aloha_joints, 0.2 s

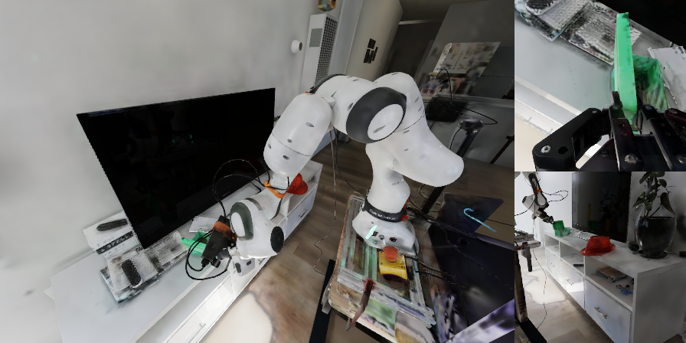R joints 52 45 -10 -112 -122 150 -38, 524 389 322, 77 4 -64, 25 -94 24, 15. Camera 163 674 958, 41 -74 -53, -87 -50 2
[0.899, 0.780, -0.175, -1.954, -2.134, 2.614, -0.664, 0.18]

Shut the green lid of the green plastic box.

[0.782, 0.777, -0.119, -1.911, -2.175, 2.671, -0.370, 0.00]
